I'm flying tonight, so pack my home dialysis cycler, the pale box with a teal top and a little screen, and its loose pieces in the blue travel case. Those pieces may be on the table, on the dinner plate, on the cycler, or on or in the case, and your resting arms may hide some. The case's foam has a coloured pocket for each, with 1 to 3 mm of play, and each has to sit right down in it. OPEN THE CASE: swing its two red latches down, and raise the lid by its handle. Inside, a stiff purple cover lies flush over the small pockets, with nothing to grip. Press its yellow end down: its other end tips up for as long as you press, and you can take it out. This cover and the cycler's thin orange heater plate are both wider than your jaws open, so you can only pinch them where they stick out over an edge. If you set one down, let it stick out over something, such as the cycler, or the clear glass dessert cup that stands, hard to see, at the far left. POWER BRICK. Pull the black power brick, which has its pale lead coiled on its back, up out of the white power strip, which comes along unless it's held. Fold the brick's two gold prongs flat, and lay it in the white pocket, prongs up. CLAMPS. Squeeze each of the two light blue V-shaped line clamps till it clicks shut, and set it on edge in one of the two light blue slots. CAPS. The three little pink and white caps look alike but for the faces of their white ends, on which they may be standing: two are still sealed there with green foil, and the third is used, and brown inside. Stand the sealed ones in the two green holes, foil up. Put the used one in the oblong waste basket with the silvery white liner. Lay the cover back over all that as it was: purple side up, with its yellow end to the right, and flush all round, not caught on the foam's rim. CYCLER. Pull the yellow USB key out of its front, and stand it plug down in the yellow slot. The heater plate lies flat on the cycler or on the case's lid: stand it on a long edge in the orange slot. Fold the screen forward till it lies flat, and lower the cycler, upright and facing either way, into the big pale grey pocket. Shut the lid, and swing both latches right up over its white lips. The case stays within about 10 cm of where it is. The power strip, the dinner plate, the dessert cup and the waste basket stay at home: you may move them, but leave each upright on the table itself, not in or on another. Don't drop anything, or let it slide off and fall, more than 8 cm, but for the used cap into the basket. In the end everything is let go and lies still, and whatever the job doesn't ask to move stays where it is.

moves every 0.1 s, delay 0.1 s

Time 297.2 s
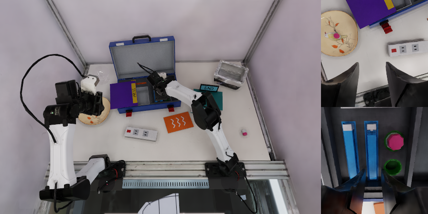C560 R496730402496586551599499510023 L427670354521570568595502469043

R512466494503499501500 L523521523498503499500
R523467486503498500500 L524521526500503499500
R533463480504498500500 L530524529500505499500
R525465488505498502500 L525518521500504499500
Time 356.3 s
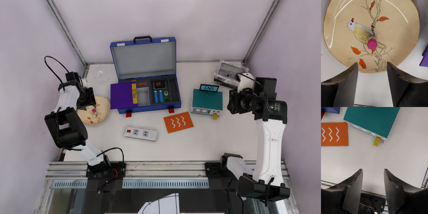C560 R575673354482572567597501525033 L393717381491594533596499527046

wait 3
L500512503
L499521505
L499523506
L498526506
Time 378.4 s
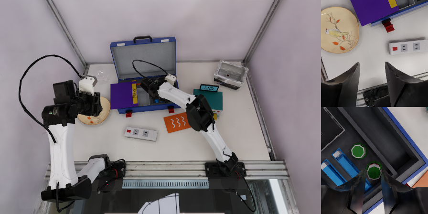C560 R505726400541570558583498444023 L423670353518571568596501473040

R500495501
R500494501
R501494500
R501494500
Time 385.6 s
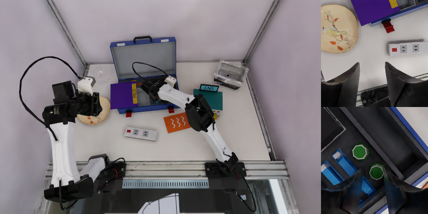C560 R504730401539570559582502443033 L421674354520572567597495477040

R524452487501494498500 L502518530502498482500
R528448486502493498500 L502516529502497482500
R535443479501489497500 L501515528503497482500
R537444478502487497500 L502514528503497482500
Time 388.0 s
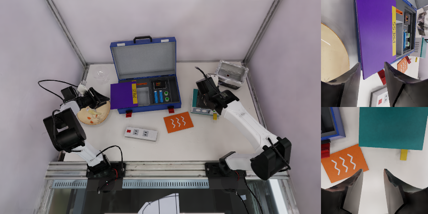C560 R550694370505575566600501492032 L415716391554547569563423503037

R535459480508486498500 L497513525501496482500
R529462485509490499500 L498511518500498486500
R526461483509488498500 L499505513501498489500
R526461483509486498500 L500496511503499492500
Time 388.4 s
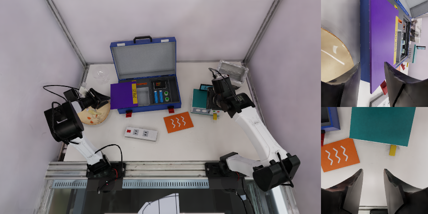C560 R559689365498576565600502501032 L414722397557541571552415507037

R530458482509485498500 L500496510503499493500
R526455486512488498500 L501500507501500493500
R518453487513487498500 L501500504500500494500
R514458488513487498500 L501497502500501496500
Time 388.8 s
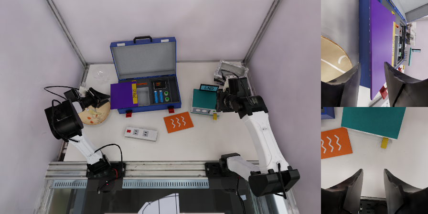C560 R567686359492578562600504509032 L414723400558537573548413506037

R515461489512489498500 L501496501501501497500
R516462491513491497500 L501496500
R512462492513491496500 L501497500
R509463494513492496500 L501498500
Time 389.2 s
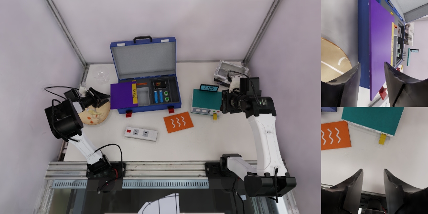C560 R571683356486578561599506516032 L414722400558536573547412506037

R509465494513493496500
R509467495513494496500
R510468495513495496500
R509468496513495495500
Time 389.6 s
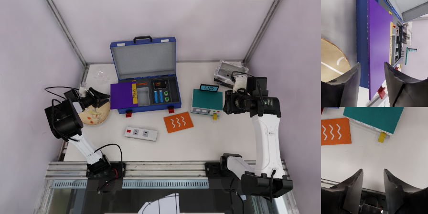C560 R573680354482578560598507520032 L414722400559535572545411506037

R507469498513496495500
R505470499513496495500
R504472500513497495500
R504473501513498495500
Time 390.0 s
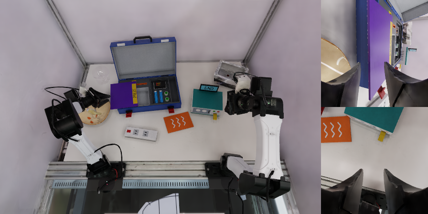C560 R574679353479577560597508523032 L414722400560535572545411506037

R504473502513499494500
R504473502513499494500
R504475501512500495500
R505482501509501496500
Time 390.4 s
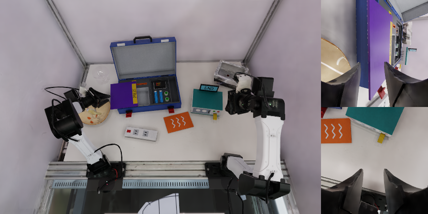C560 R574676353479574564597505525032 L414722400560535572545411506037

R505492503505501497500
R504499505
R503501505
R502502503
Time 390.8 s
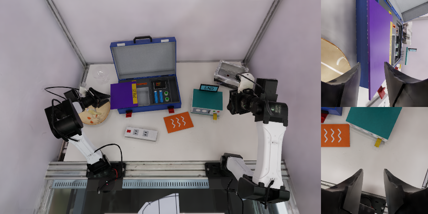C560 R575671353481570569597501526032 L414722400560535572545411506037

R501501501
R500502500
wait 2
R500502500
R500502500
R499502500
hold
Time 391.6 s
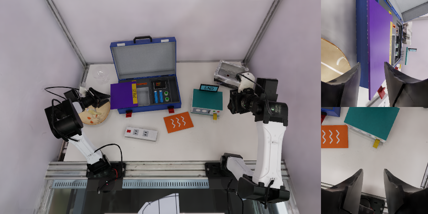C560 R575671354482570569597500525032 L414722400560535572545411506037

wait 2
L506502506
L511504511500501500500
L514505513
L514505514
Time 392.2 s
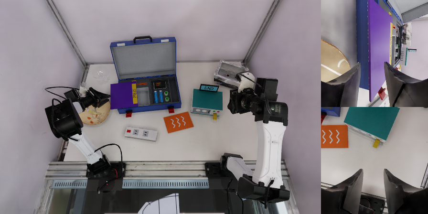C560 R575671354482570569597500525032 L415723401560534572545411505037

L513504513
L509502513
L506502512
L506502512
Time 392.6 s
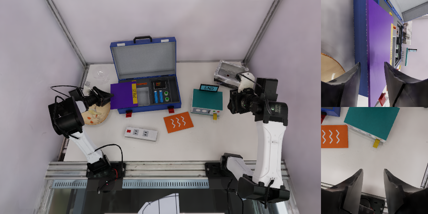C560 R575671354482570569597500525032 L419724403561534571544410505037

L506502512
L507503512
L506502510
L504501508
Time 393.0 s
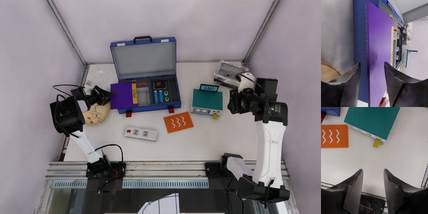C560 R575672354482570569597500525032 L420725405561534572544410505037

L502500506
L501500505
L502500505
L502500504
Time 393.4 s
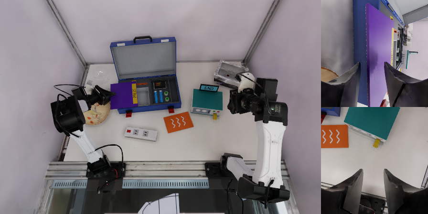C560 R575672354482570569597500525032 L421725406560534572545411505037

L501500503
hold
hold
hold
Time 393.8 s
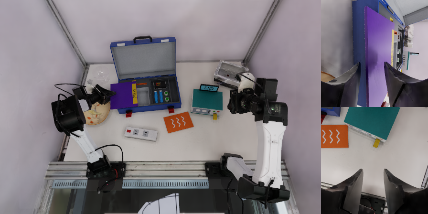C560 R575672354482570569597500525032 L421725407560535572545411505037

hold
L501498499
L502496499
L503488499500501500492
L503480499500501500492
L504472499500501500488
L505465498500501500493
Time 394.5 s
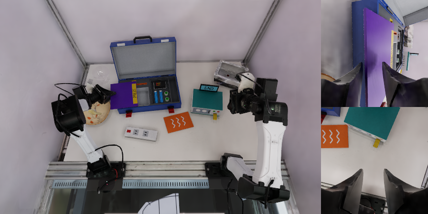C560 R575672354482570569597500525032 L421724408560535572545411506029

L507461497500500500492
L510460497
L511462496500500500494
L512464496
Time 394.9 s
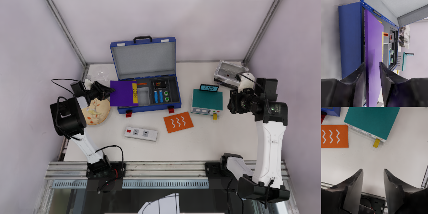C560 R575672354482570569597500525032 L422717409559535573546411505021

L508474495499500499490
L504484495498500499492
L501492495498500499486
L500495495499500499492
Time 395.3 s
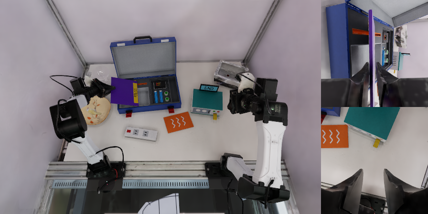C560 R575672354482570569597500525032 L424710409559535573546411505008

L499494495500500499495
L499496495
L500496495
L501496495
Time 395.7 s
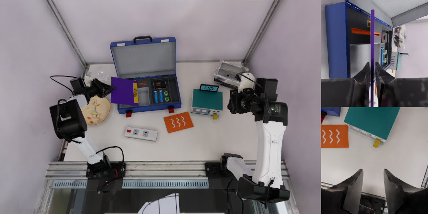C560 R575672354482570569597500525032 L425710409560535572545411506006

L501496495
L501496495
L501496495
L501497495
L502498496
L502501496
L501501496
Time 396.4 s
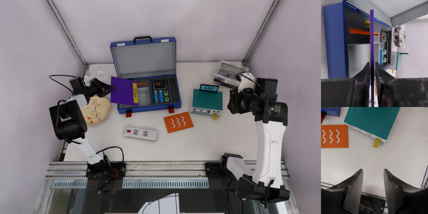C560 R575672354482570569597500525032 L425709409560534573545411505005

L501501497
hold
hold
hold
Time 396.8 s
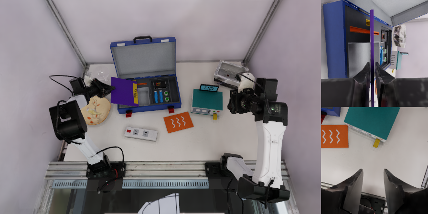C560 R575672354482570569597500525032 L425709408560535572546411505005

L504489500
L508477500
L521472502500501500496
L531469507
L541471512502501500496
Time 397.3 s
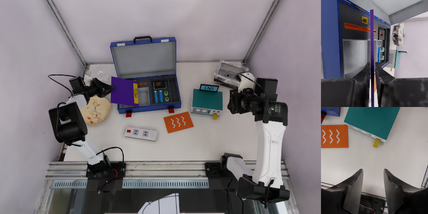C560 R575672354482570569597500525032 L427705406560535572546411505005

L529479512
L526482515502497499496
L526481517503495500496
L534479519505495500496
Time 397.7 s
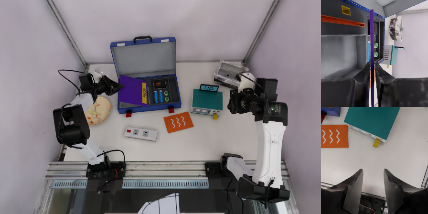C560 R575672354482570569597500525032 L440702406563537568546411505005

L528479518506496500496
L530480518507496500496
L528483520507495500496
L535483522507495500496
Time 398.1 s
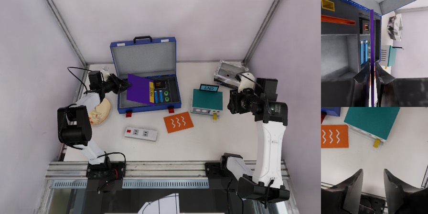C560 R575672354482570569597500525032 L451701407564537567547412505005

L528484520507496499496
L531485520507496498496
L530487524508495498496
L536489526508494498496
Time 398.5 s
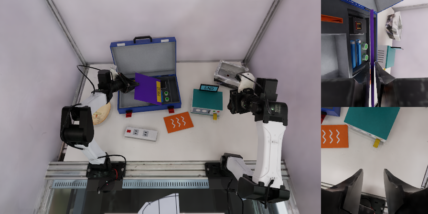C560 R575672354482570569597500525032 L462700407564537567547412503005

L529491525507495498496
L532494525507495498496
L529493527507495498496
L528492529509494498496
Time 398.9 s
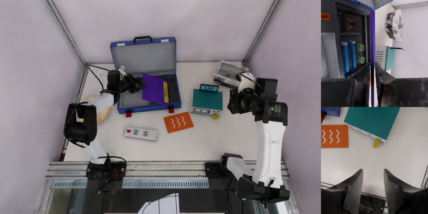C560 R575672354482570569597500525032 L472702408564538567548413503005

L527491528509495497496
L525490525508495497496
L516487525508495497496
L513485525508495497496
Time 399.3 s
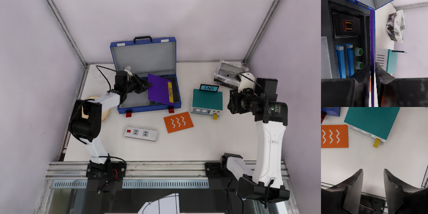C560 R575672354482570569597500525032 L480706410563538567549413503005

L513485524509495496496
L514487522508496496496
L514488521508496496496
L510489520507496497496
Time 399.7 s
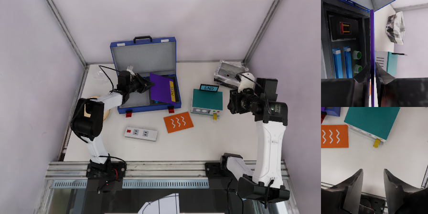C560 R575672354482570569597500525032 L483706411563537568549413502005

L506489520508496497496
L504491520508496496496
L505494520507497496496
L504494518507497497496
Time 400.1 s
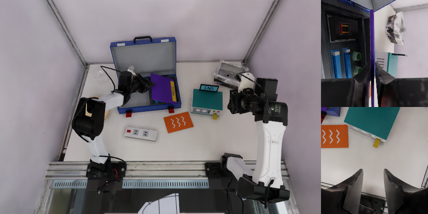C560 R575672354482570569597500525032 L484707412563536569549413501005

L504494517506497497496
L503493516506497498496
L503493515506497498496
L503494515506497498496
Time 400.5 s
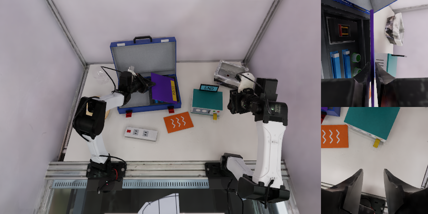C560 R575672354482570569597500525032 L484707412563535569548412501005

L503494515506497498496
L503493514505497498496
L502492511505498499496
L501492508504498500496
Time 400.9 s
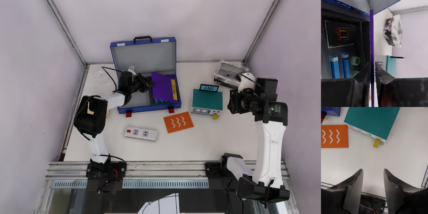C560 R575672354482570569597500525032 L485708414562533571547412500005

L501492504503499500496
L501493502
L501496500
L501498499
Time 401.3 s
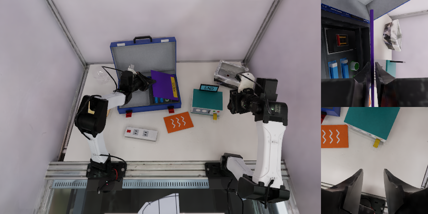C560 R575672354482570569597500525032 L484706416560531573547412499005

L501499498
L501499498
L500499498
L501499498
L501499498
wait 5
L500500500
L501502500
L501504501501500499496
L501507502
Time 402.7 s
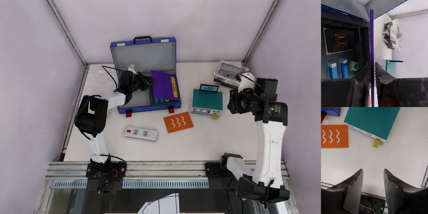C560 R575672354482570569597500525032 L485706416561531573547412498005

L501509502
L500513501
L500516500
L499518499
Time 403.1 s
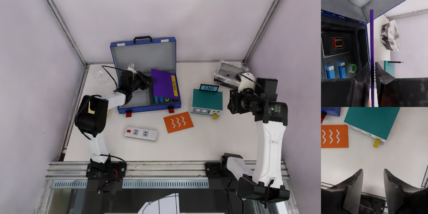C560 R575672354482570569597500525032 L485705417561528574546411495005

L499518497
L499517496497500501496
L499518494497500501496
L500519491496500501496
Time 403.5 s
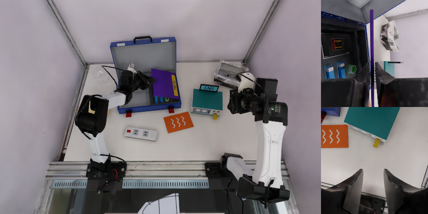C560 R575672354482570569597500525032 L485705417561527574546411494005

L499519490496500501496
L499519489496500501496
L497521493495499501496
L495521497495499500496
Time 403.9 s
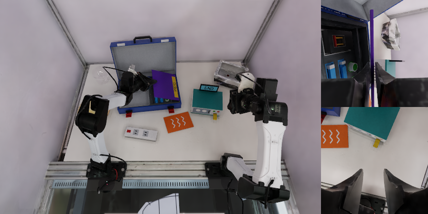C560 R575672354482570569597500525032 L486706416562528573546411495005

L495521499494498500496
L495522499494498500496
L496525499493499500496
L496527500492499500496
L496528500492499500496
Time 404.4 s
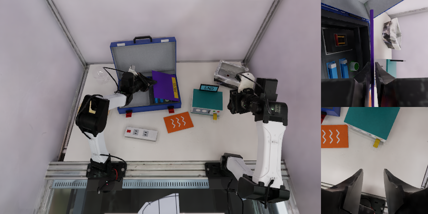C560 R575672354482570569597500525032 L486708416562529573546412496005

L497526500492499500496
L497523499493499500496
L497520499493499500496
L497518499494500500496
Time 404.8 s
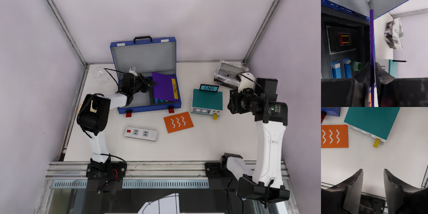C560 R575672354482570569597500525032 L486710416561531573547412498005

L497518499494500500496
L497518499494500500496
L497518499494500500496
L497516499494500500496
L498511498496500500496
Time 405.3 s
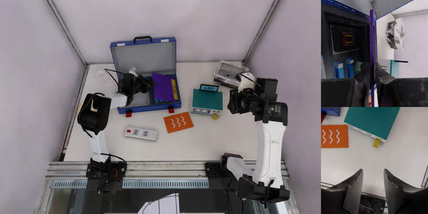C560 R575672354482570569597500525032 L485713416561532572547412500005

L500505497
L500503497
L500502497
L500502497
L500503497
L500502497
L500502497
L500502497
L500502498
L500502498
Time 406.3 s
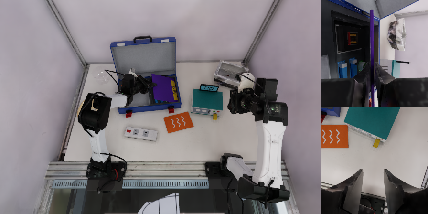C560 R575672354482570569597500525032 L485714417561534572546411502005

L501502498
L501501498
L500501499
L500501501
hold
L500501501
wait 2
L500501501499501500514
L500502501499501500505
L499504502499501500511
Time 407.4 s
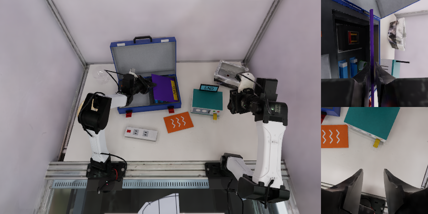C560 R575672354482570569597500525032 L485715416562535570546411504010

L496502507
L493506510504497500511
L491511511504496500507
L490514511504496500505
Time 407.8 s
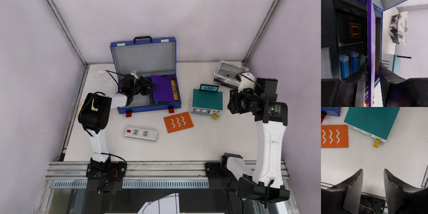C560 R575672354482570569597500525032 L486717414564537567546411505020

L490514511505496500500
L490511510506496500500
L491511509507496500500
L490507507507496501500
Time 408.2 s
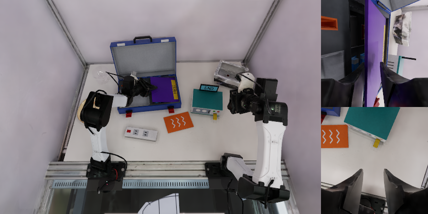C560 R575672354482570569597500525032 L485722415565538566546411507023

L490502505507496501500
L487496501507496501500
L484494497506496501500
L481494494505495501500
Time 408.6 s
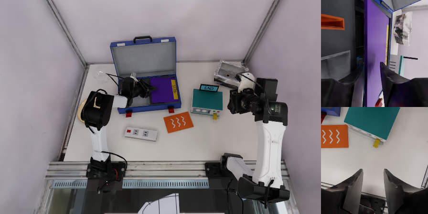C560 R575672354482570569597500525032 L484723414565537567545411505023

L483494496504495502500
L485493497505496502500
L486493499505496502500
L485492497505496502500
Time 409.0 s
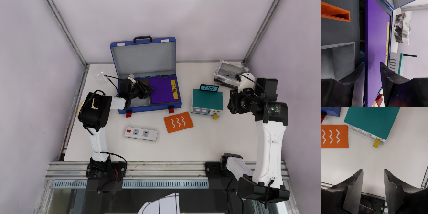C560 R575672354482570569597500525032 L482723412565537567545411506023

L485491497505496502500
L485491497505496502500
L486491498505496502500
L488491500505496502500
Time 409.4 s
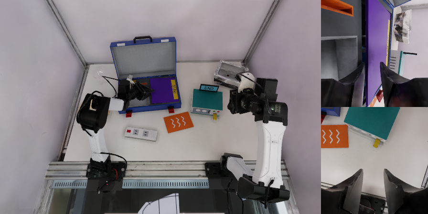C560 R575672354482570569597500525032 L480722409565537567545411506023

L490492502505496502500
L492492503505496501500
L492492504505496501500
L492492503505496501500
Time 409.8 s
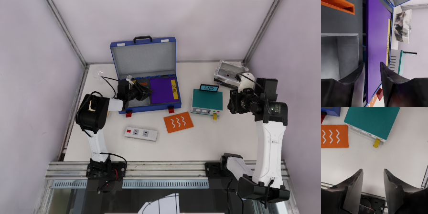C560 R575672354482570569597500525032 L479722409564537567545411506023

L492492504505496501500
L494493506505497501500
L496494507505497501500
L498496506504498501500
